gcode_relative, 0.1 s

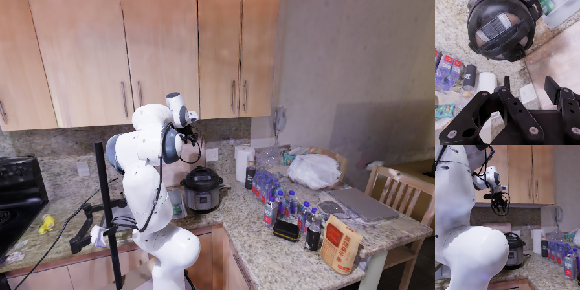R 427 436 479, 43 26 -86, -36 93 11, 53. Camera -264 -537 836, 66 69 -29, 73 -69 0

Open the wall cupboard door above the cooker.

G91 G1 X-17.2 Y11.5 Z19.6 A2.2 B-3.4 C3.8 S52.4
